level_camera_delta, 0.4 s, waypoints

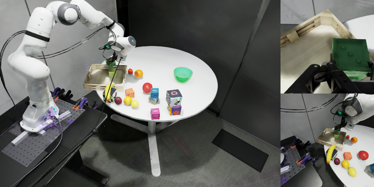R -222 900 1419, -51 74 43, 64 0 77, 49. Camera 1039, 1 65 76, 100 -1 0

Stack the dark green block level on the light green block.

R508535504507505510460
